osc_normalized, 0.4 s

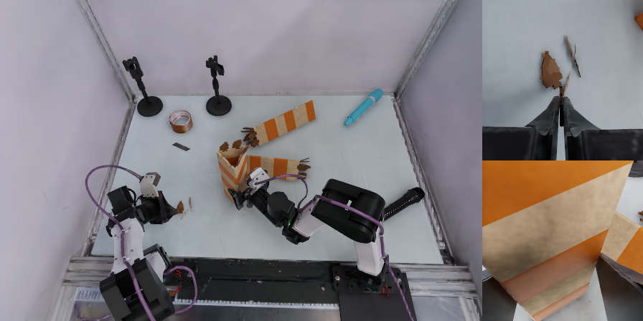R 271 80 100, 72 69 -2, 69 -72 0, 73. L 194 300 49, 66 -39 -64, -15 -91 40, 2. Camera -184 21 963, 53 6 -85, 4 -100 -4

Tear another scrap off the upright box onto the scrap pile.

[0.000, 0.000, 0.000, 0.000, 0.000, 0.000, -0.56, 0.000, 0.004, -0.001, -0.004, 0.004, -0.003, 0.39]
